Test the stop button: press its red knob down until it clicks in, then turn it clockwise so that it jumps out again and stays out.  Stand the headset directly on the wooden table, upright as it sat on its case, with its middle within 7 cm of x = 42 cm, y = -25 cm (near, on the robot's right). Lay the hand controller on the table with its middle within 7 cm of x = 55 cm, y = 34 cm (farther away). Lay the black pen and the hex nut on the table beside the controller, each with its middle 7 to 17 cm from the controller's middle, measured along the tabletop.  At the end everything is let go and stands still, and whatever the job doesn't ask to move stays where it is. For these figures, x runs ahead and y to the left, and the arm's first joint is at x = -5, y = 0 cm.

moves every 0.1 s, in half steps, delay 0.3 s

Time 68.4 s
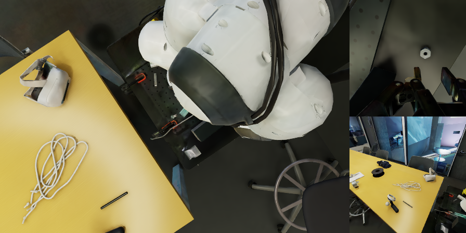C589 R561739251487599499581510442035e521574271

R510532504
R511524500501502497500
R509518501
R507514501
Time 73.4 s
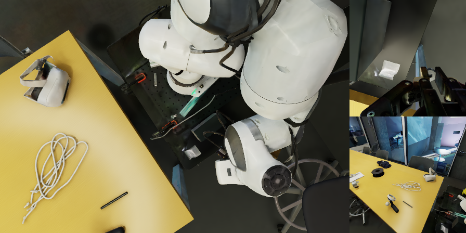C589 R538718217491600500579508440016e521570296

R367520378502496495490
R366526376500496494490
R367530373500496494490
R365532372500496494490
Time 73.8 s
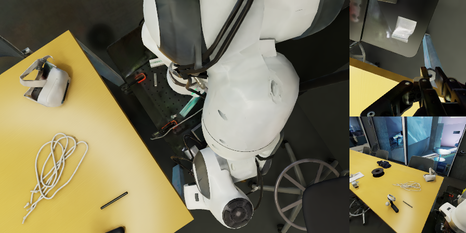C589 R516718201489599502579510440016e513571282

R365532372500494494490
R363532373500494496490
R359532374501494497490
R365534383
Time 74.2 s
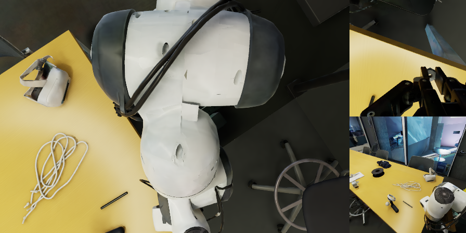C589 R495723185491600501579508440016e498575267

R370536389503494501490
R389538403503494501490
R402540415
R425546434
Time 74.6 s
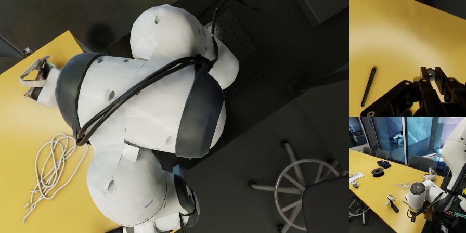C589 R475729169492600501579507440016e485584255

R441550446
R455556460
R467560468
R476548473
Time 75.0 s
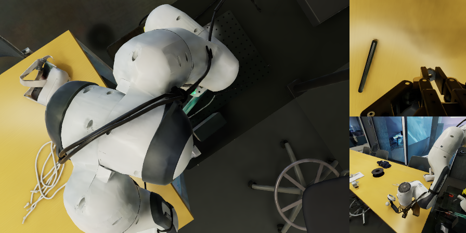C589 R464737160492600501579507440016e477594247

R480534473
R485518474
R486506476494498502490
R486496478494498502490
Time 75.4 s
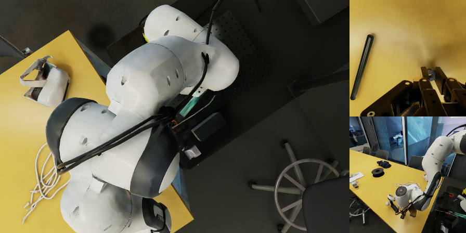C589 R461747159493600504580508441016e473601242

R500500500500500500490
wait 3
R500500500500500500519
R500500500500500500519
R500500500500500500519
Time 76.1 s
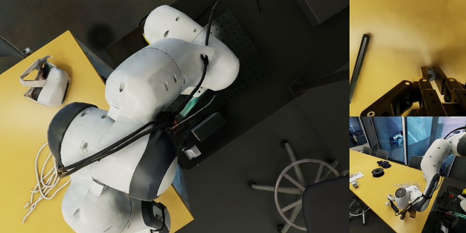C589 R461749159493600504580508441016e473603240

R500500500500500500511
R500500500
hold
hold
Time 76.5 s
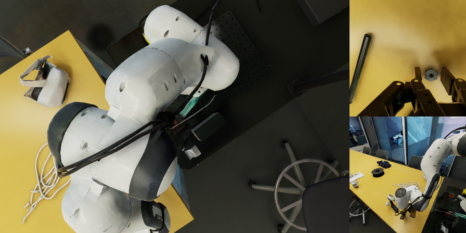C589 R460749159492600504580509441036e473603240

R500482500
R503464501
R507424506
R514382512
R521350530
R527332549
R528344562
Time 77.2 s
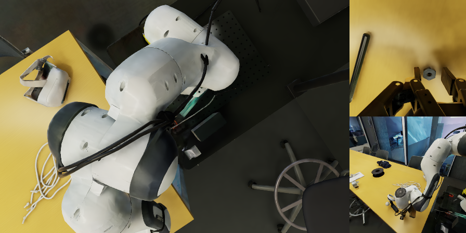C589 R462746158493600504580508440036e474600243

R528362567
R521396561
R515420552
R506446541
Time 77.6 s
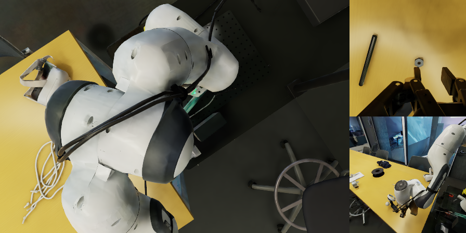C589 R466726160493600503579507439036e479589251

R500462530
R497472523
R496476517
R496478512
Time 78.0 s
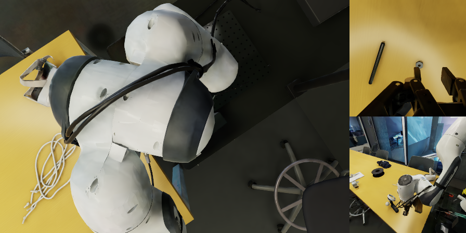C589 R469719165492600503579508440036e484583257

R499482507
R500488504
R501496502
hold
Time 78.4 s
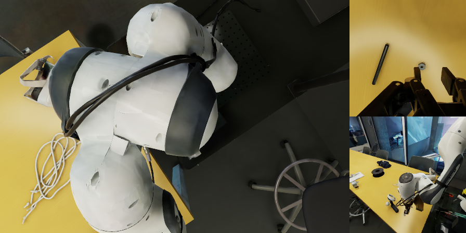C589 R468717167493600504580508441036e485582259

R501504497
R501504497
R500502496
R500502496
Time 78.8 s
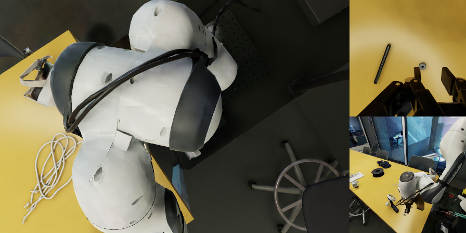C589 R468716167492600504580509441036e485581260

R500502496
R500502496
R500502496
R500502496
R500502496
R500502496
R500502496
R500502496
R500502496
R500502496
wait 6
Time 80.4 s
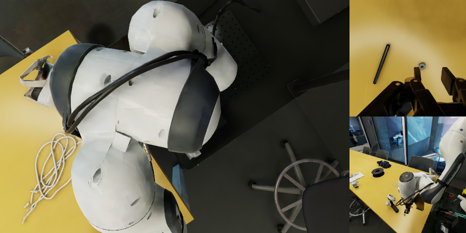C589 R468716167493600504580508441036e485581260

hold
hold
hold
hold
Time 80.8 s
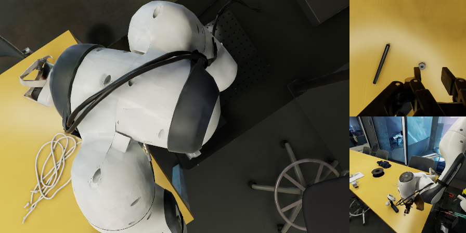C589 R468716167493600504580508441036e485581260

hold
hold
hold
hold
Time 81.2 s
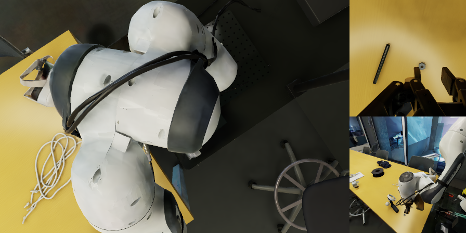C589 R468716167493600504580508441036e485581260

hold
hold
hold
hold
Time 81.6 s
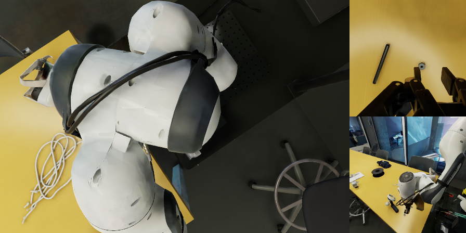C589 R468716167493600504580508441036e485581260

done
